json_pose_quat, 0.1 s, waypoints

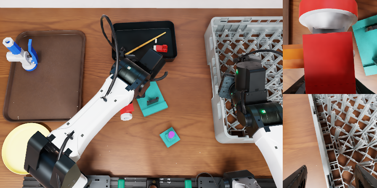R 324 -247 210, 68 -16 -72, -22 -98 1, 52. L 303 104 183, 31 25 -92, 11 -97 -23, 37. Camera 29 38 898, 34 1 -94, 1 -100 0
{"right": {"position": [0.324, -0.247, 0.210], "rotation": [0.044, 0.922, -0.101, 0.372], "gripper": 0.052}, "left": {"position": [0.303, 0.104, 0.183], "rotation": [0.123, -0.978, -0.036, -0.165], "gripper": 0.037}}

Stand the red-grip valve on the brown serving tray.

{"right": {"position": [0.323, -0.247, 0.210], "rotation": [0.043, 0.921, -0.107, 0.373], "gripper": 0.053}, "left": {"position": [0.277, 0.175, 0.177], "rotation": [0.187, -0.974, 0.123, -0.036], "gripper": 0.000}}
